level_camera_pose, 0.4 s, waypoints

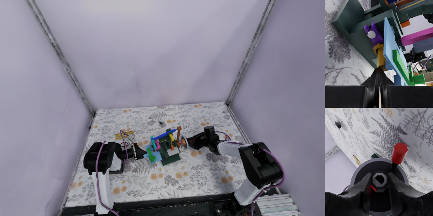R 154 822 491, -49 66 57, 24 73 -64, 26. L -102 824 404, 95 4 32, 17 -90 -39, 0. Camera 879, -1 72 70, 100 2 0
R538706373451566557524573436026 L474706351595504532517410461000

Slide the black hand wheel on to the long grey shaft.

R537706372451566557524573436021
